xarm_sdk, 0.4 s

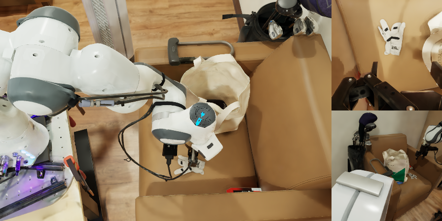R 549 -178 33, 0 8 -100, 39 92 8, 78. Camera 360 -536 1112, 12 45 -89, 96 -28 -1
arm.set_servo_cartesian([548.7, -177.8, 32.6, 175.6, -1.6, 157.3])
arm.set_gripper_position(756)

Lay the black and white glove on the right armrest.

arm.set_servo_cartesian([564.8, -175.8, -30.6, 174.4, 1.7, 154.2])
arm.set_gripper_position(760)
